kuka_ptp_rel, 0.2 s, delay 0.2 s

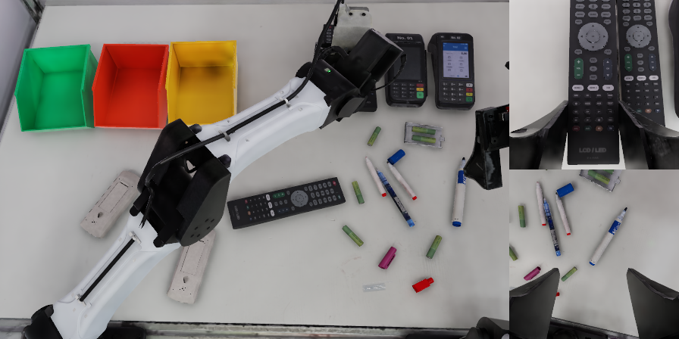R joints -8 65 60 -54 -13 -19, 258 -314 176, 54 15 -83, 26 -96 0, 73. L joints -48 153 137 -31 -34 -30, 488 -118 53, 80 -5 -60, -7 -100 -1, 50. Camera 1 3 703, 42 4 -91, 2 -100 -4

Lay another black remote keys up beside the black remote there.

R: GRIP(73.9)
L: PTP_REL {A1 0.13, A2 -0.09, A3 -0.34, A4 0.26, A5 0.27, A6 0.14}
L: GRIP(36.4)
